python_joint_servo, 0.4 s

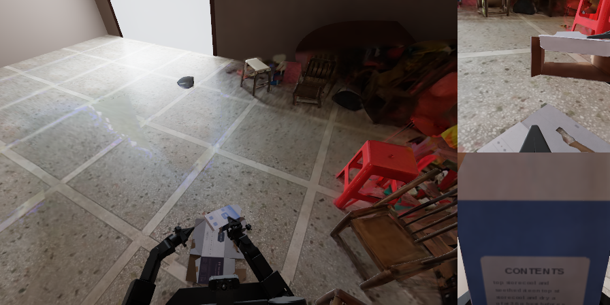R joints -13 11 29 -87 -121 -9 -1, 506 -29 300, 86 49 -9, -21 18 -96, 62. L joints 14 -34 -19 80 37 -41 -4, 468 184 315, 62 -77 -13, -77 -63 6, 0. Camera -48 -16 1464, 70 -3 -71, -5 -100 -1
right.servo_j([-0.226, 0.190, 0.510, -1.521, -2.109, -0.154, -0.020])
right.gripper.move(0.062)
left.servo_j([0.244, -0.588, -0.330, 1.402, 0.639, -0.723, -0.068])
left.gripper.move(0.000)

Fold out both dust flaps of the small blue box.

right.servo_j([-0.322, 0.267, 0.551, -1.553, -2.066, -0.417, 0.060])
right.gripper.move(0.052)
left.servo_j([0.232, -0.611, -0.307, 1.443, 0.809, -0.549, -0.382])
